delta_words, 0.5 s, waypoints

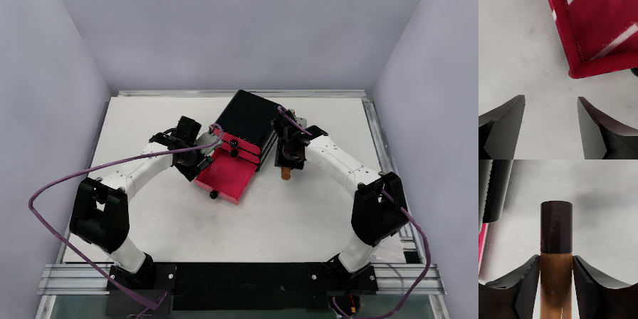R 155 844 485, 4 90 43, 99 2 -15, 32. L -171 857 476, 15 92 36, 67 17 -72, 58. Camera 965, 0 86 51, 100 0 0

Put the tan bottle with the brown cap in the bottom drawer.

R left 113 up 15 near 54 tipaway 1 cw 10 tipright 17 close 32 L left 72 up 3 away 104 tipnear 9 cw 21 tipright 4 open 1
